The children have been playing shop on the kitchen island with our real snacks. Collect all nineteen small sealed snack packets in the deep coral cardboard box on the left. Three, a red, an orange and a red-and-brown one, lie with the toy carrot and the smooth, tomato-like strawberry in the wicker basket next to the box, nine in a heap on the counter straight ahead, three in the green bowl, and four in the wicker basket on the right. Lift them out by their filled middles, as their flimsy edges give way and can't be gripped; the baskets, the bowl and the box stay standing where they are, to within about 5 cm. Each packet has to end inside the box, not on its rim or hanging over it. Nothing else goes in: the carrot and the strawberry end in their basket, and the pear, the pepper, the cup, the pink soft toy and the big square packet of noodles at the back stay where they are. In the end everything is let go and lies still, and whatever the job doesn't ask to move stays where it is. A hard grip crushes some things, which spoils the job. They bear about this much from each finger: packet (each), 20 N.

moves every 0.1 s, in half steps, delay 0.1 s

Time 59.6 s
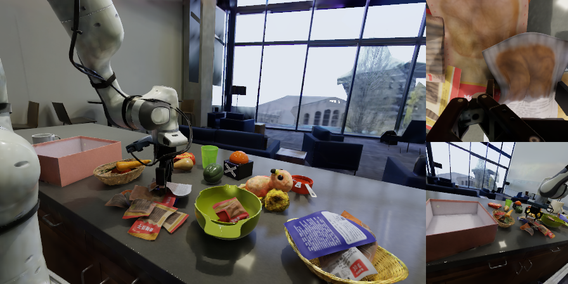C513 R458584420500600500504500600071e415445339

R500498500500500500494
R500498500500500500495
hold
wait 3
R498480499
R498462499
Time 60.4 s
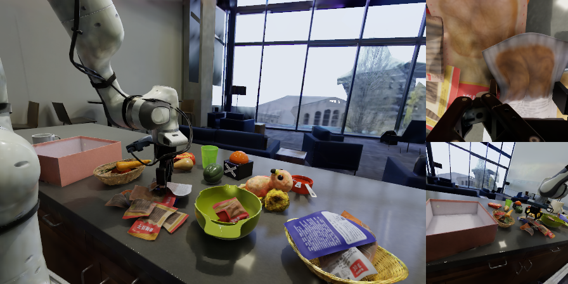C513 R458584420500600500504500600066e414445338

R498430499
R500404503
R502382504
R500370506
R499402504
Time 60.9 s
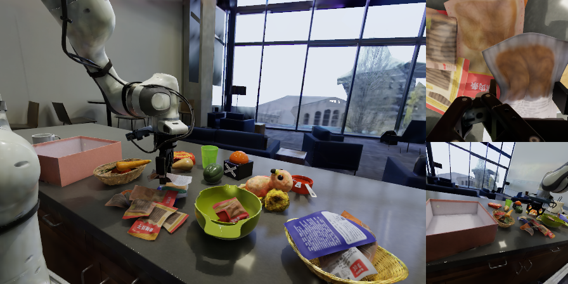C513 R459570419500600497504503600065e410444332

R496438505
R495472506
R495490506
R496496507
R496496507
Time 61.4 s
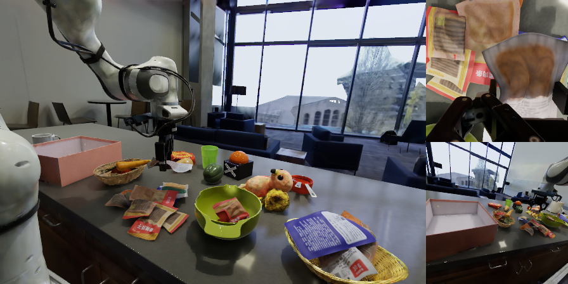C513 R459563419501600498504502600065e406444327

R496496507
R498496506
R500496506
R502498504
hold
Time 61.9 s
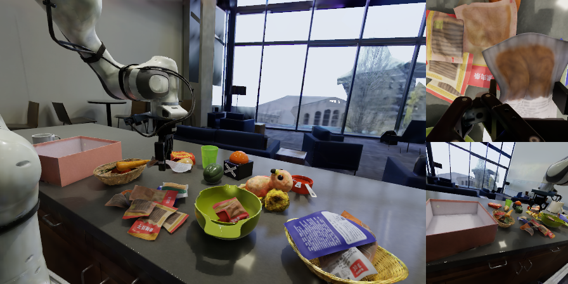C513 R458563420499600499504501600065e406444327

hold
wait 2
R478492513500492497500
R457484524500486497500
R434478536498480496500
R420472540497476495500
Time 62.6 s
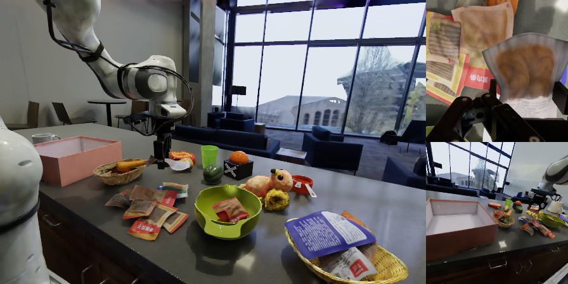C513 R454561423500600500498500600065e406444326

R414470540497474495500
R415468539495474493500
R418470538495476493500
R421470538495476493500
R444478526495482493500
